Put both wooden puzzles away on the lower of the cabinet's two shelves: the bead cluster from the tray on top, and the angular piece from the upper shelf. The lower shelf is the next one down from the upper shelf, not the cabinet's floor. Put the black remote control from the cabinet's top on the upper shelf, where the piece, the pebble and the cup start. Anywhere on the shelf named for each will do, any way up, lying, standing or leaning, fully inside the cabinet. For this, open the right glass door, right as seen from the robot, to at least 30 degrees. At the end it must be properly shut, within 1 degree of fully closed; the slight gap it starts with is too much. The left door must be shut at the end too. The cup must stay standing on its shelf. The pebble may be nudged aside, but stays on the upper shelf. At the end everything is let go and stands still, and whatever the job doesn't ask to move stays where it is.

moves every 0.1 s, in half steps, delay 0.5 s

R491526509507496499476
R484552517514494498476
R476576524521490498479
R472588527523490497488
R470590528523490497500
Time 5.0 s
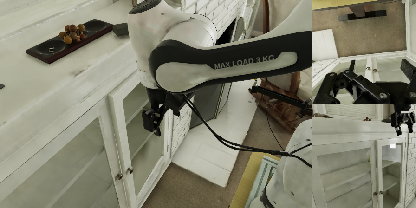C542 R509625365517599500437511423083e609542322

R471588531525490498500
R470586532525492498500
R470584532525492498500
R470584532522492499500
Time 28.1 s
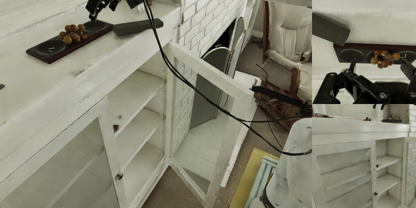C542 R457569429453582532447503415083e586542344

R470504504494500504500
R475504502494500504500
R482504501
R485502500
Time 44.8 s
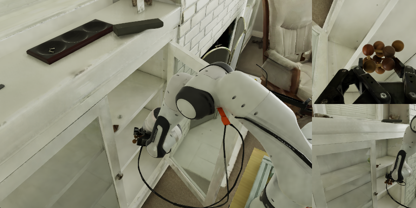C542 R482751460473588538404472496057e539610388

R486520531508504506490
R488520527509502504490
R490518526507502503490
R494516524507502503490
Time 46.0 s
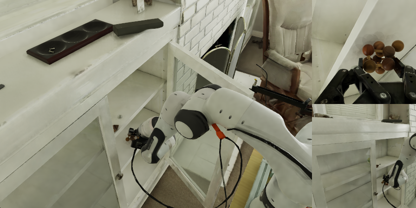C542 R471761470464581547408460497057e539632389

R510498511
R509498509
R505500504
hold
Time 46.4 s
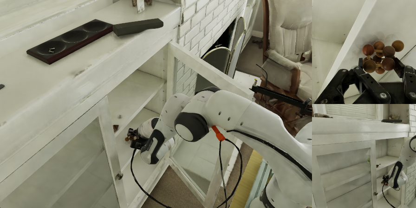C542 R470762471463580547409459497057e539634388

hold
hold
hold
hold
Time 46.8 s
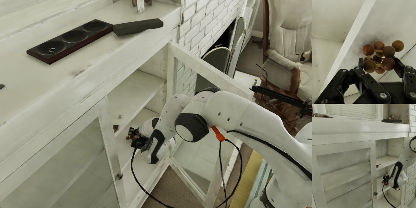C542 R472762472463579549409459498057e539635388

hold
hold
hold
hold
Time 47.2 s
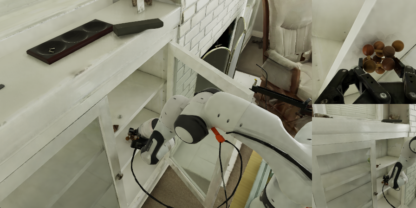C542 R471762472464579549409460497057e538635388

R502500501498500499519
R502500501498500499519
R502500501498500499519
R502500501498500499513
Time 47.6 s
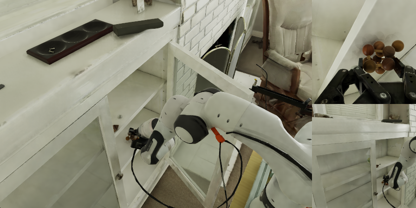C542 R471762472464579550408460497057e538635388

hold
hold
hold
hold
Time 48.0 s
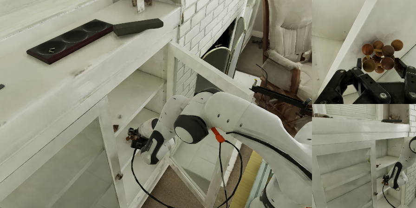C542 R471762472464579550408460497067e538635388

R497500497
R497500497
hold
hold
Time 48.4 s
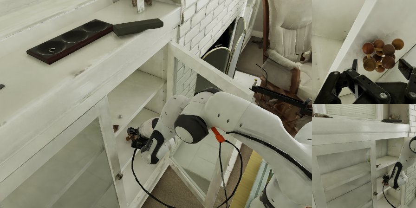C542 R472762473464579550408460497076e538635388

hold
hold
R515480482501496494500
R528462467499490488500
R542458451497482477500
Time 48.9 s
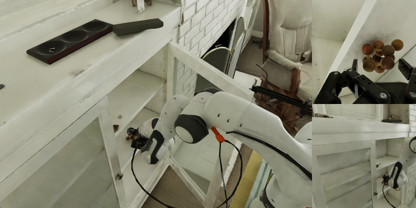C542 R471762472464579549408460497076e538635388

R551456442497476468500
R553460441496472461500
R557466442496470456500
R557468447495470454500
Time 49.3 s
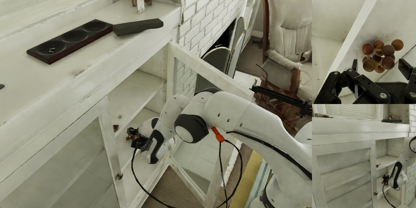C542 R472762472464580549408461496076e538634388

R557468451496470456500
R556464455496468456500
R554460459495468458500
R553450460494466460500
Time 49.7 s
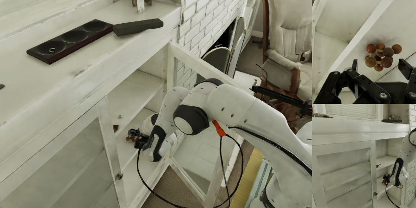C542 R475758467469584544405473484076e537624387

R553440460494466460500
R553424460492464464500
R552410458492462465500
R552390453489460471500
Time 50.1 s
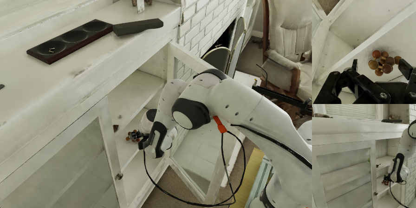C542 R480755461481591537405493469076e535613385

R550378448486460474500
R547368440483458479500
R545362439481456485500
R542364436480456491500
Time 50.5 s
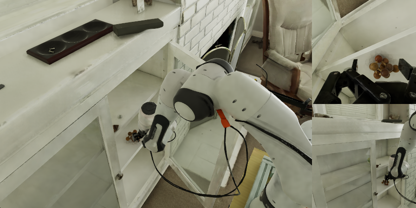C542 R485749456492595531413508451076e537603383

R539368434480454495500
R535382432479454502500
R530394430480454504500
R523410429481456509500
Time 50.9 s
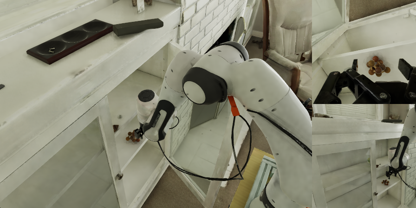C542 R489733451499597524428515432076e543587382

R519422429482458511500
R512436431483458514500
R508446433482458516500
R504454438485460518500
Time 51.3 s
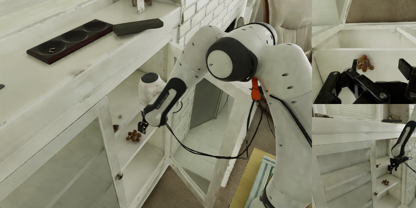C542 R491714444496599513447509415076e557571382

R499458445486462520500
R495462449489462524500
R491466452490464526500
R486468458491466529500
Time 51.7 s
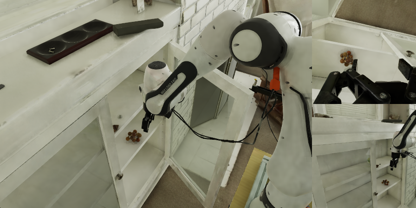C542 R492702435489599501470498405076e568562381

R483472464493466530500
R481474469496468533500
R475478473495470535500
R470484480496472538500
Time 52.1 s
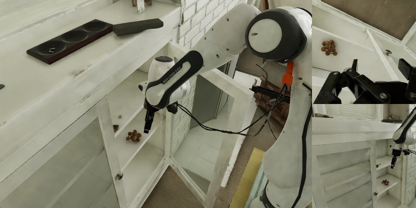C542 R489696427478597490494489401076e576559381

R463488485496474542500
R458488490495476544500
R453488496496478547500
R451490502497482545500
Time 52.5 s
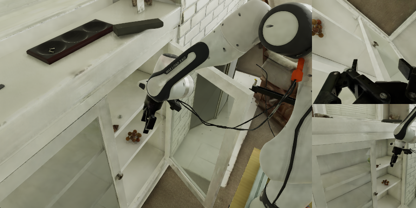C542 R486690421467593482517487402076e583558382

R451492506498488543500
R452492509498492539500
R462498511497498527500
R466498511496500523500
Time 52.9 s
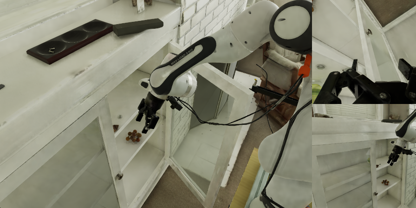C542 R483686417455585473537490408076e591561387

R468500512497500521500
R468498512499500522500
R467498514499500522500
R469500515499500522500
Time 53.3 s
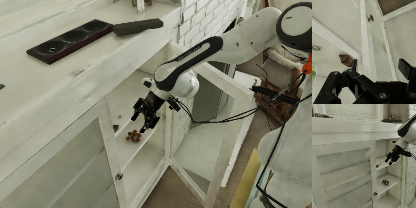C542 R478683416444576467549498413076e599567395

R476504515500502515500
R483508514498504510500
R487512514498506505500
R489512510498508504500
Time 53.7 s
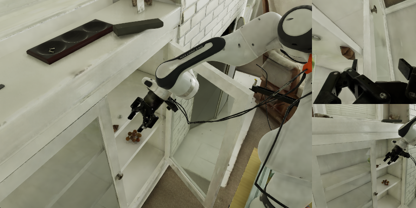C542 R475681416439570464553503415076e602572399

R491512511499508502500
R491512511499508502500
R494512508498506499500
R496512505
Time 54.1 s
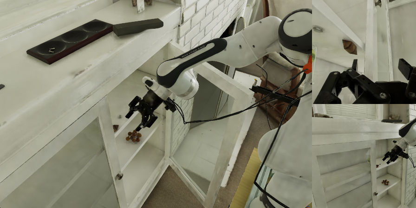C542 R473680417435566462555507417076e605576401

R498510504
R498508504
R498506504
R497504501
